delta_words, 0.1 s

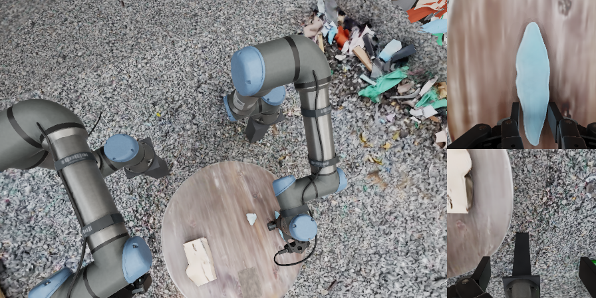R -282 803 -214, -7 98 20, -95 0 -31, 87. L 233 1034 -61, 0 100 0, -96 0 -30, 32. Camera 1057, 0 97 23, 100 0 0

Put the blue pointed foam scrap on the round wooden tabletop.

R right 0 tipaway 0 L up 3 tipaway 0 open 21
